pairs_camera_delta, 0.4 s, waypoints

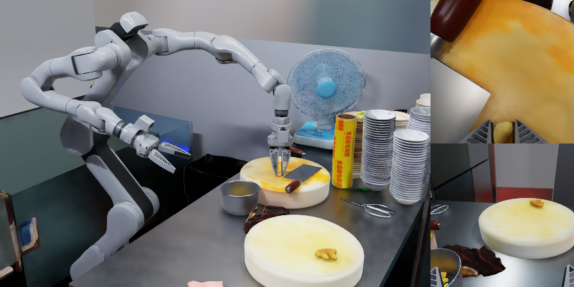R -125 68 1669, 87 46 -17, -35 34 -87, 119. L 268 121 1943, 0 98 22, -100 -1 1, 19. Camera 875, 0 -94 -34

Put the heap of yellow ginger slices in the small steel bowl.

L: position x=-48 y=-17 z=-59 rotation rx=-0.8 ry=+1.6 rz=+0.7 grip=-19
